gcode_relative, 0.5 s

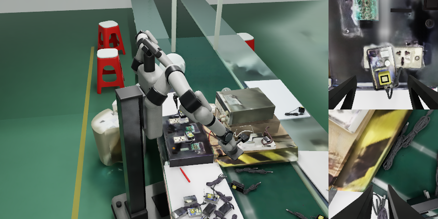R 357 -400 136, 45 20 -87, 25 -96 -9, 19. L 291 111 159, -8 -30 -95, -97 26 0, 64. Base. Camera -472 -1369 1277, 33 76 -56, 92 -39 0

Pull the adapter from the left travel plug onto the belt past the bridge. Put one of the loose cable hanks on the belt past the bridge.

T1 G91 G1 X54.3 Y-26.4 Z-15.8 A3.2 B-0.6 C-12.9 S28.0
T2 G91 G1 X-3.6 Y0.9 Z-2.2 A0.1 B0.6 C0.1 S64.8
